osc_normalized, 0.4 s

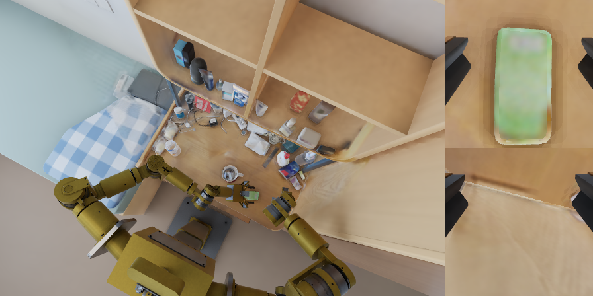R 384 -330 232, 5 -18 -98, 96 27 0, 67. L 367 -201 59, 23 -53 -81, -92 -40 0, 69. Camera 255 -60 1500, 19 9 -98, 45 -89 1

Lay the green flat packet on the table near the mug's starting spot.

[0.000, -0.002, 0.000, 0.000, 0.000, 0.000, -0.51, -0.010, 0.011, -0.175, 0.010, 0.000, -0.016, -0.54]
